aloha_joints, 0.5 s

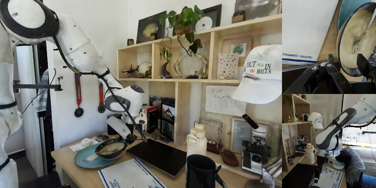R joints -20 5 19 -138 35 140 -41, 492 63 134, 3 41 -91, -20 90 39, 46. Camera 88 -553 497, 65 75 -12, 76 -66 0
[-0.350, 0.096, 0.340, -2.412, 0.619, 2.452, -0.723, 0.52]

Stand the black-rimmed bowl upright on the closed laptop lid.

[-0.306, 0.254, 0.370, -2.415, 0.676, 2.643, -0.777, 0.52]
